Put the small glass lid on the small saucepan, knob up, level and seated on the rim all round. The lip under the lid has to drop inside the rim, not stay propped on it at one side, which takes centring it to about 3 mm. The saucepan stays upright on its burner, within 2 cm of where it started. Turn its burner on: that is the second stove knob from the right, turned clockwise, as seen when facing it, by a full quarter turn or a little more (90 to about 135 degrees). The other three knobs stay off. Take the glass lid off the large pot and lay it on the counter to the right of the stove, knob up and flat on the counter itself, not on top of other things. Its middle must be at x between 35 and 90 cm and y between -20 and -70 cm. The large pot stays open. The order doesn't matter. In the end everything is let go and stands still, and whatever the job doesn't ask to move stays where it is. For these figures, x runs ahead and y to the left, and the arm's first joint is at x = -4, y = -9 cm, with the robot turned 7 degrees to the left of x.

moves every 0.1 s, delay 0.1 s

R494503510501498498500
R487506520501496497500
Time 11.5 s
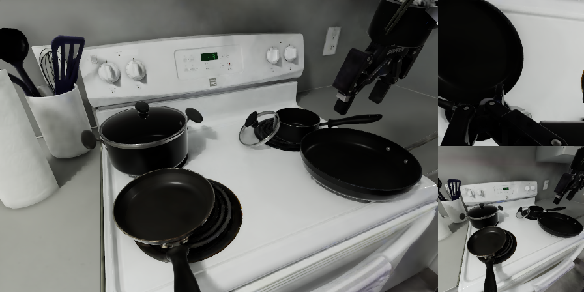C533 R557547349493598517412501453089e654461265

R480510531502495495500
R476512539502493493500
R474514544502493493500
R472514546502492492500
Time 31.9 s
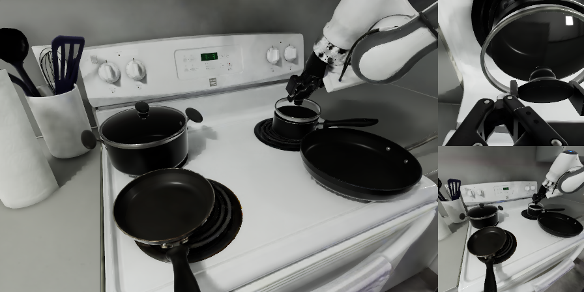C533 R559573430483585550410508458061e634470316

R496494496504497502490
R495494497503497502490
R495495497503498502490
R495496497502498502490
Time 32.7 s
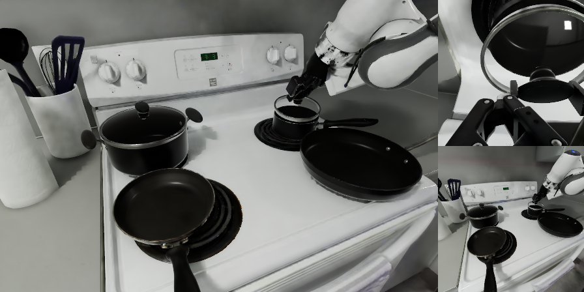C533 R558571429481583553411508455061e634469315

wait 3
R499502500
R499504500
R499506499
R499509499
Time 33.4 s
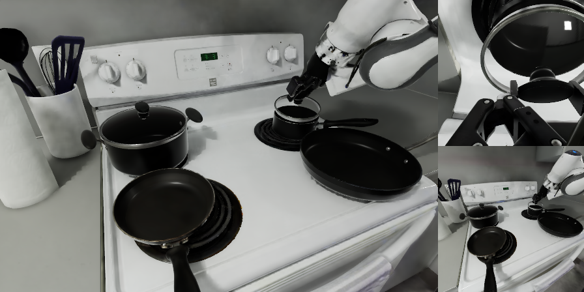C533 R558571429481583553411508455061e634469314

R499509498498500501490
R499509497497500501490
R498510499494500501490
R498510500491500501490
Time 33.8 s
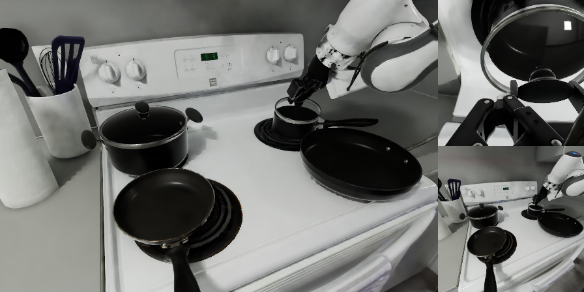C533 R559573428481583552411508456061e634469314

R497512501489499501490
R498514502488499500490
R497514501489499500490
R496514500490499499490
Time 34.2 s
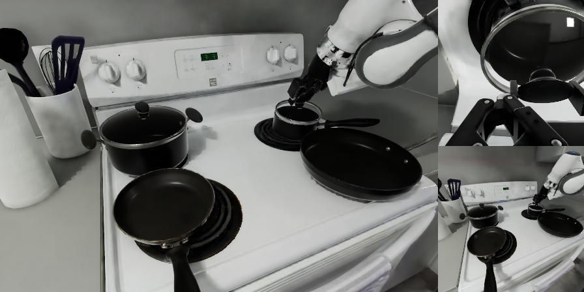C533 R559574428480586546410503456061e635469315

R495513498491499499490
R495513496492498500490
R495513497493498500490
R495512498494498500490
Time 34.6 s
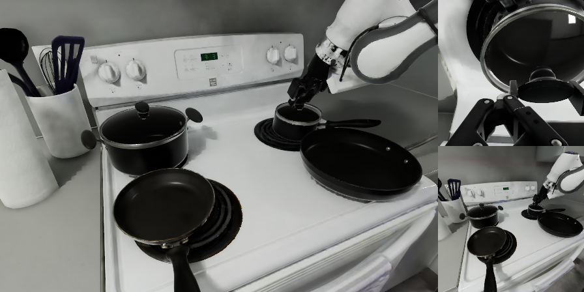C533 R559575427480588543410501456061e635470316

R496512499495499500490
R496512499495499499490
R496512499495499499490
R496512499495499499490
R496512499495499499490
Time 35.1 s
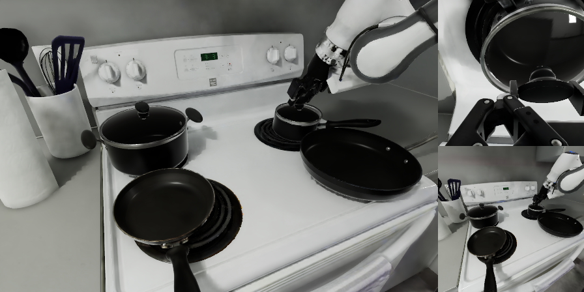C533 R559575427480588543411501455061e635470316

R497511499495499500490
R498511499496499500490
R500510499
R501508499
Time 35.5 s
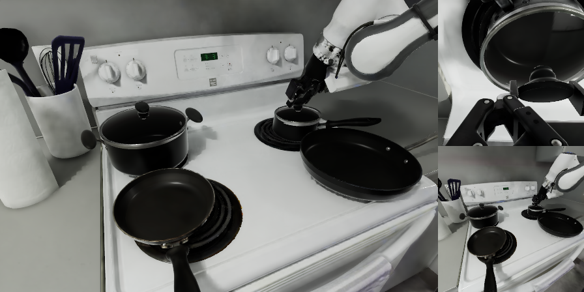C533 R558577427480590539411500454061e635471318

R502505499
R501501500
hold
hold
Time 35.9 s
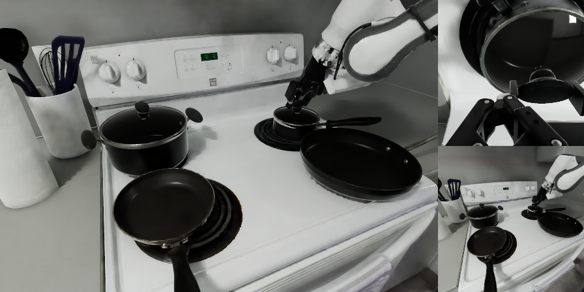C533 R558578427480590538411499455061e635471319

R501500500501500500520
R501500500501500500520
R501500500501500500520
R501497501501500500514
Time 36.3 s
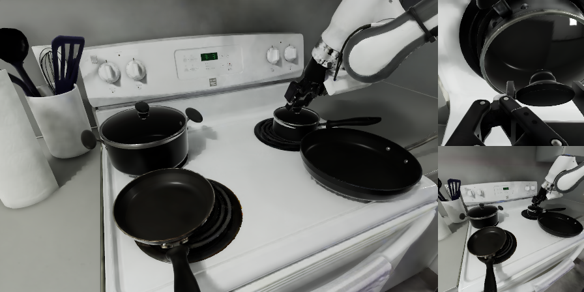C533 R558580426480591537411499455075e635471319

R501480501503500501505
R502466499505500502500
R503454501507500504500
R504447500509500506500
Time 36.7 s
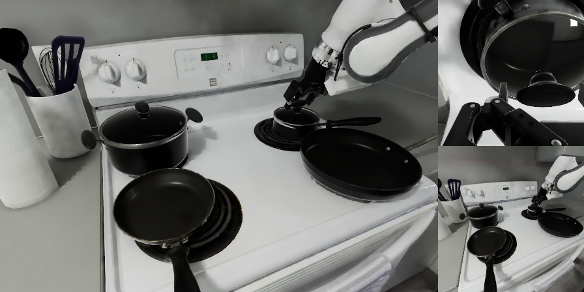C533 R558576427479590539411500454081e635470317

R503448506511500508500
R503451512513500509500
R502457520514500511500
R500460525514499511500
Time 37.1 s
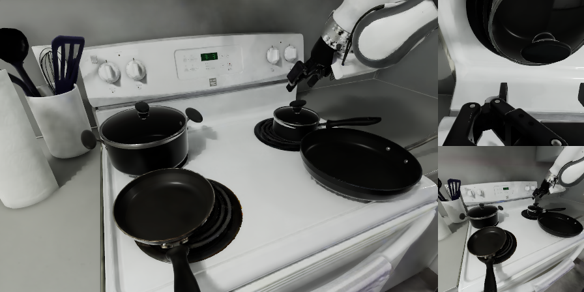C533 R558562431472583549412499453081e637468313

R499464529514499512500
R497465531515499512500
R494470535514499512500
R491474538514499512500
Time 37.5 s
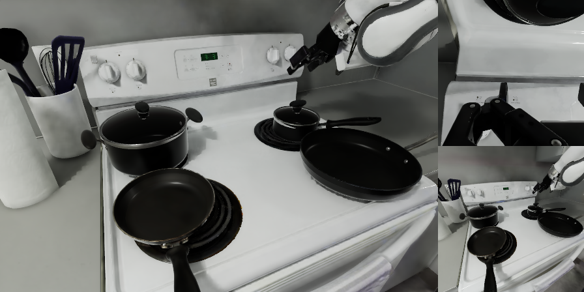C533 R558553440464571560413497451081e638468315

R489476543514499512500
R487476547514499512500
R486480549514499511500
R485483550514499510500
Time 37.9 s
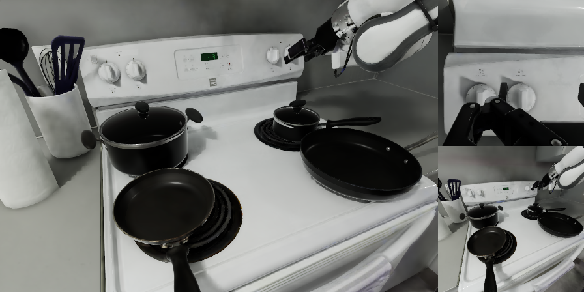C533 R557547451457559568414495450081e638472321

R487487539510499508500
R484494534508499506500
R482497530507499505500
R481497527506499505500
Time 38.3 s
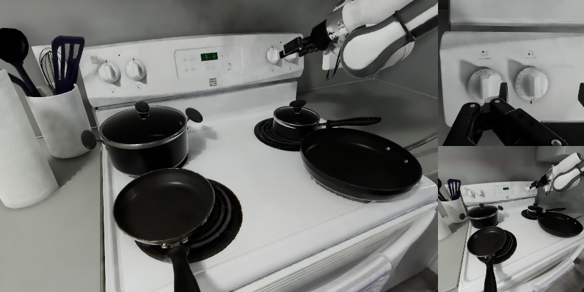C533 R554547461453551572414494449081e636478329

R483497523505500504500
R485498520505500503500
R487497518505500503500
R488497515504500503500
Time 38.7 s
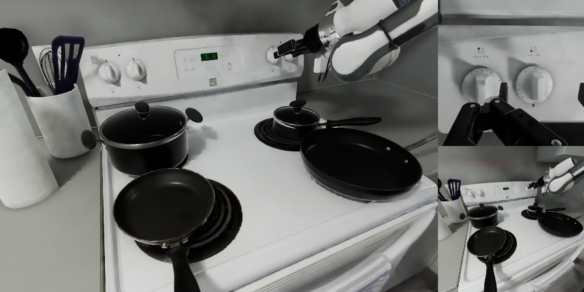C533 R551548466452548573415493448081e634482334

R489497514504500503500
R490497513503500502500
R491497513503500502500
R491497513503500502500
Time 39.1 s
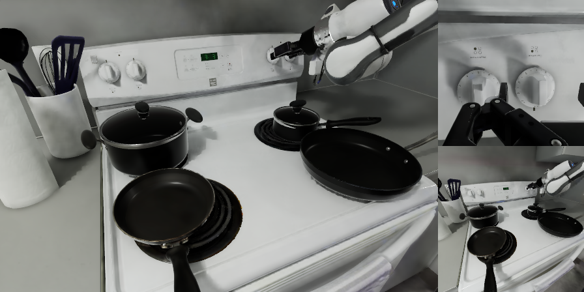C533 R549550468451547574415493448081e633485336

R492496510503500502500
R493495508503500502500
R494494505503500502500
R495493504
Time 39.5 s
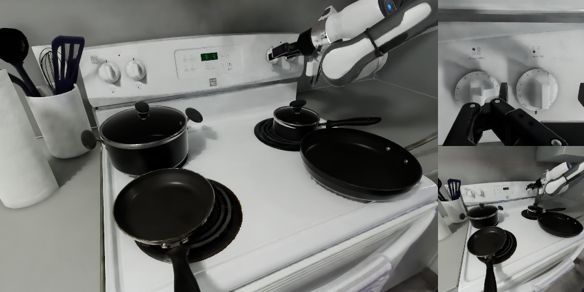C533 R548550470451546574415493448081e632487338

R496493503
R496493503
R497495502
R498497502
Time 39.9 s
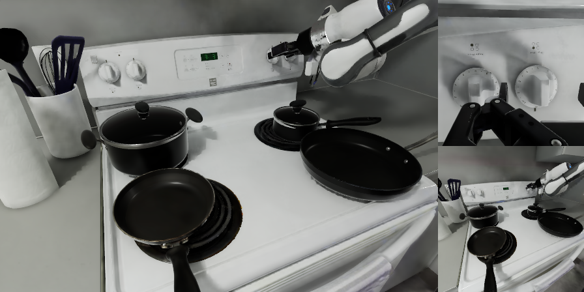C533 R548549471450544575415493447081e632487338

hold
hold
hold
hold
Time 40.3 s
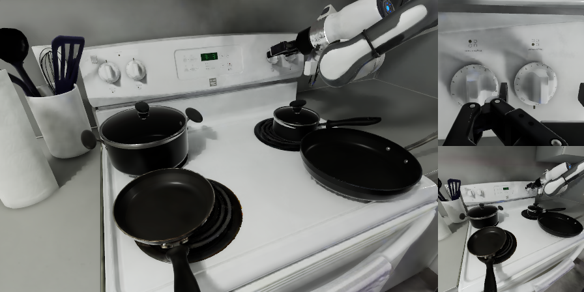C533 R547549471450544575415493447081e631487338

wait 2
R500500500499501500460
R500500500499501500460
R500500500499501500460
R500500500499500500460
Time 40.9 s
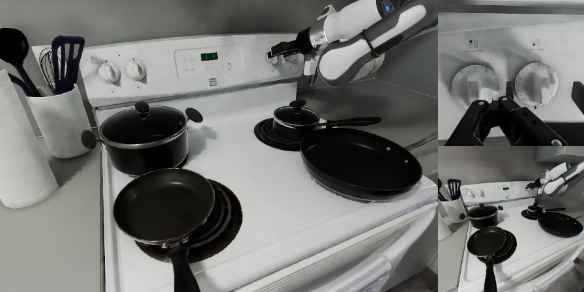C533 R547549471450544575415493448060e631487338

R501500501499500500460
R501500501499500500460
R501501501499500500460
R501501501499500500468
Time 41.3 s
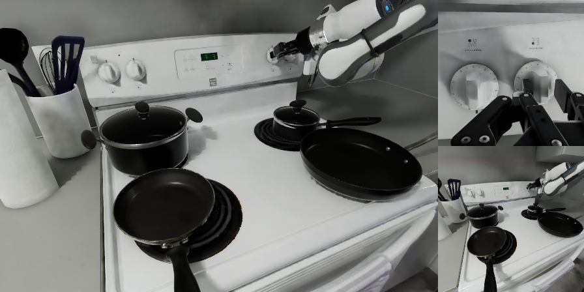C533 R547548471450543575415493448023e631487338

R501502501498501502477
R499502500496502504485
R499502500489509515485
R499501500483514524485
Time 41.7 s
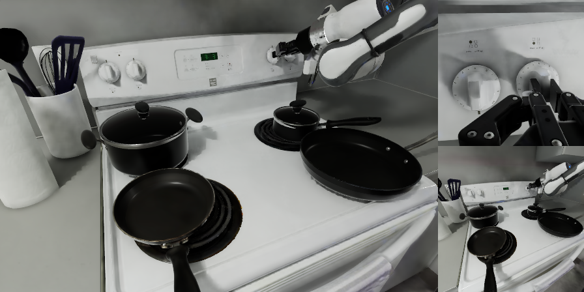C533 R548548472451544575414487451015e631487338

R499501500474522537490
R499501500469526546490
R499501500465530552490
R499501500464531555490
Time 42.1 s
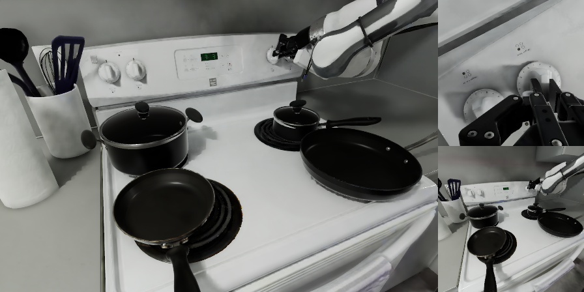C533 R548548472451544575421441483014e632487339

R498502500463532556490
R498502500463532557490
R498502500465531554490
R498501500467529551490
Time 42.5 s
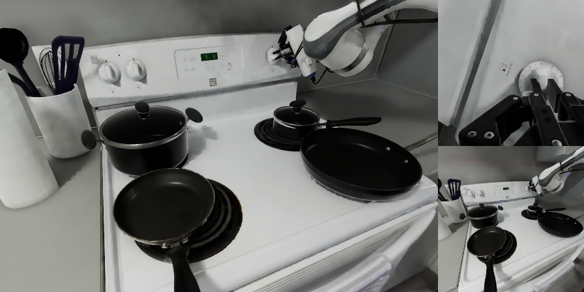C533 R548548472451544575467411531016e633488339

R497501500473524542490
R497500501478520534490
R497500501486513522490
R497500501492508513490
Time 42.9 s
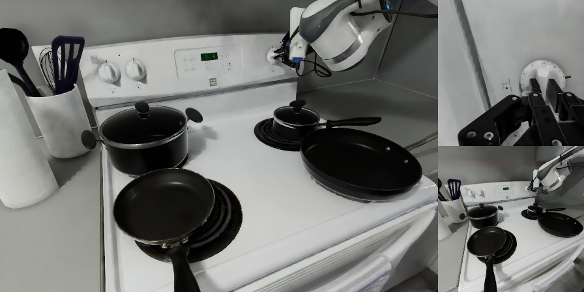C533 R548548471451545575509417555016e634489340

R497500501496504507490
R497500501498502504490
R497500501499502503490
R497500501499501503490
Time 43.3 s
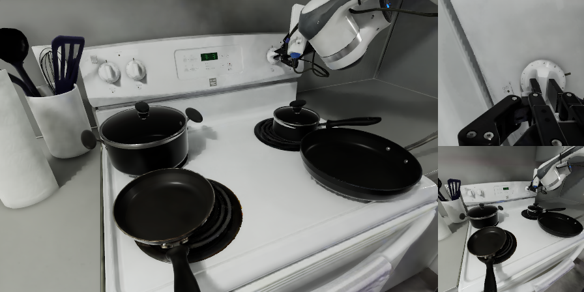C533 R548548471451545575513419557017e634489340

R497500501
R497500501
R497500501
R497500501
